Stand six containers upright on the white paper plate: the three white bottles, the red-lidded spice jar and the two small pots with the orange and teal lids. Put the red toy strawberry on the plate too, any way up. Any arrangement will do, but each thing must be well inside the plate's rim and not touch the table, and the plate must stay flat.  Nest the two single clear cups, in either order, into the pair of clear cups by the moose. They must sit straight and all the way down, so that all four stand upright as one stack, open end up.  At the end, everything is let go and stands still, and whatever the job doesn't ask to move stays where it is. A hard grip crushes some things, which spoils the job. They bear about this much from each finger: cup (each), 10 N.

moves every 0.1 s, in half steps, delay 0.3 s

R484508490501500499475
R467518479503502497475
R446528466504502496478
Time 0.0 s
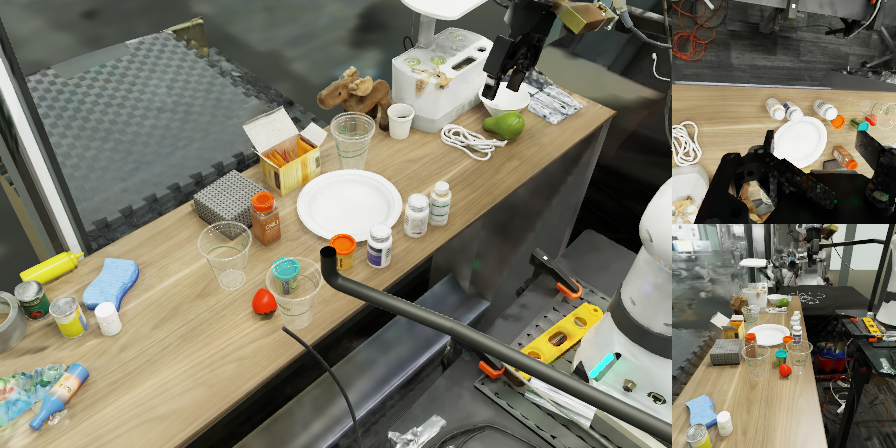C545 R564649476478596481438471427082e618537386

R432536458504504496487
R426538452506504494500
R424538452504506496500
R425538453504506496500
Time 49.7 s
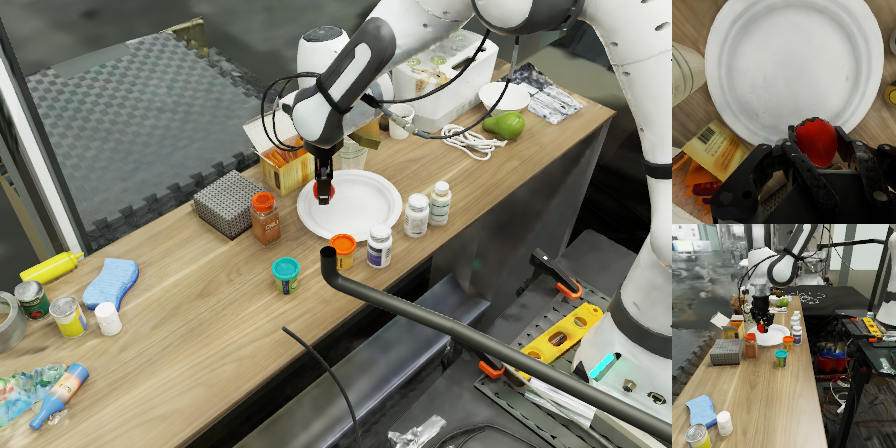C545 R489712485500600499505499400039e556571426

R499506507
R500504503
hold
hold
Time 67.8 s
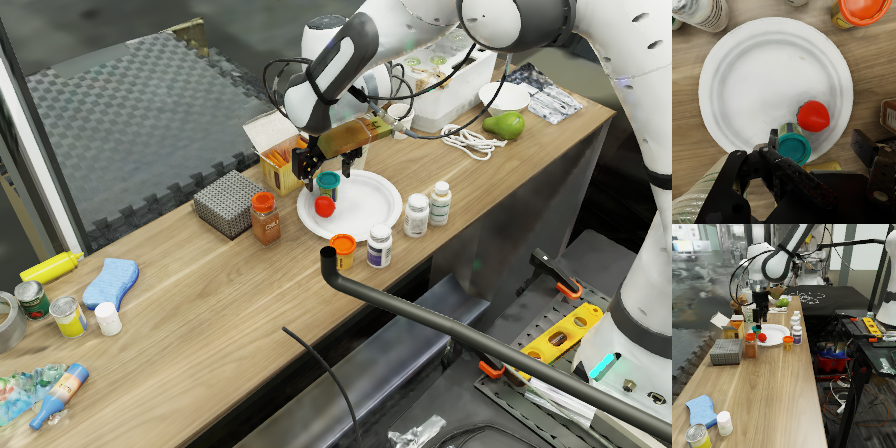C545 R492709486500600498416499446075e552569419

R528492410503464500500
R524488436503474500500
R521488442503476500500
R520488449503478500500
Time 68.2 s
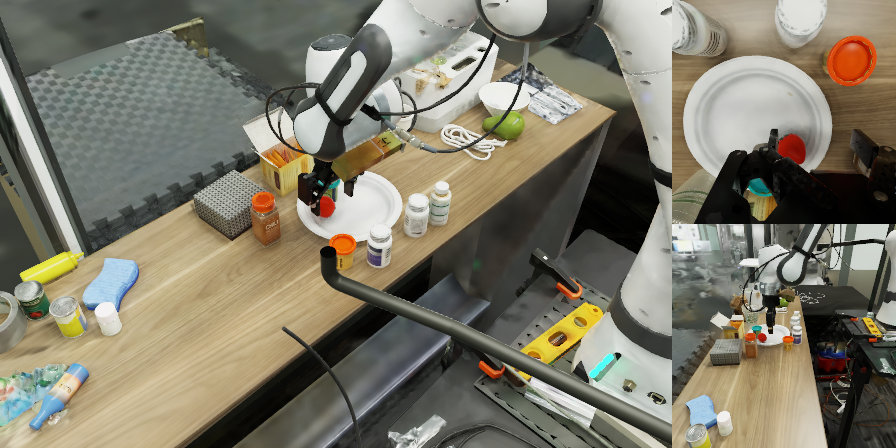C545 R494710472500600498427499432075e554564414

R518490451504478499500
R514490463504484499500
R511490469503486500500
R510490473503486500500
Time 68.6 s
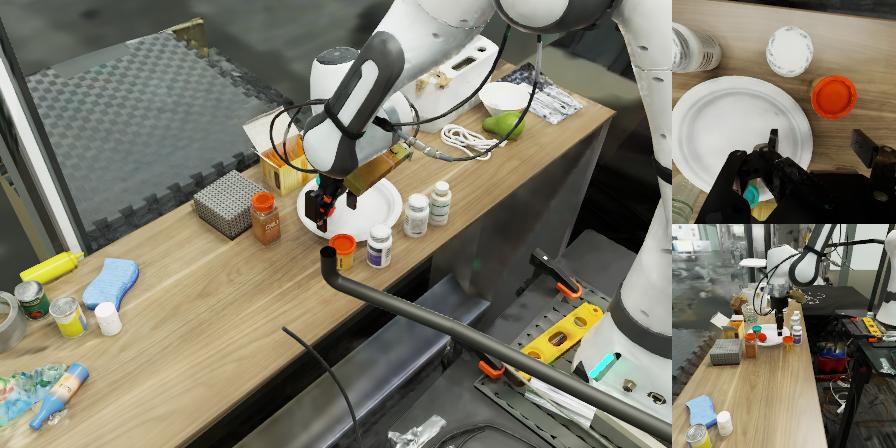C545 R496710463500600498436498423075e556561411

R511492477503488500500
R510492479503488500500
R508492480504490501500
R507492482504490501500
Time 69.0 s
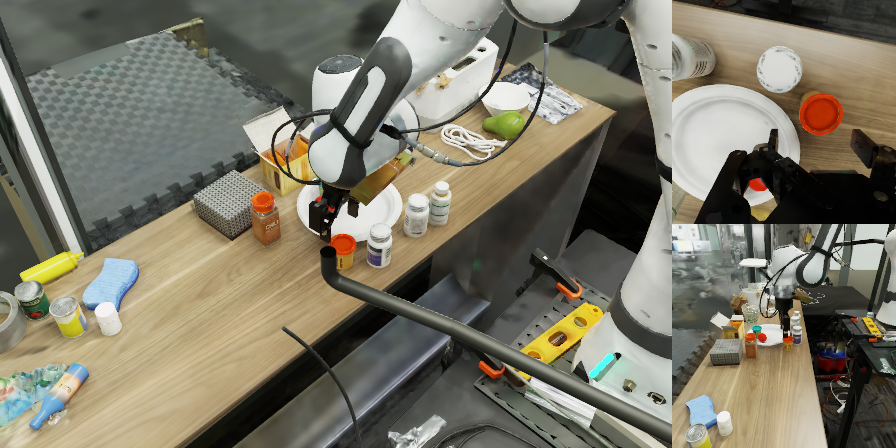C545 R498710457500600498441499419075e557559409

R507492482503490500500
R506492483503492500500
R504490490503494500500
R503490497
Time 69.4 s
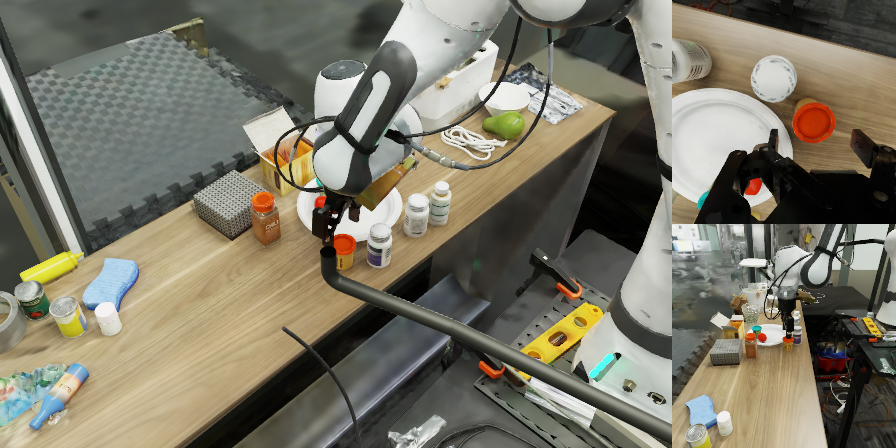C545 R498710454500600498445499417075e558558409

R503490500
R503490503
R503492503
R503492503
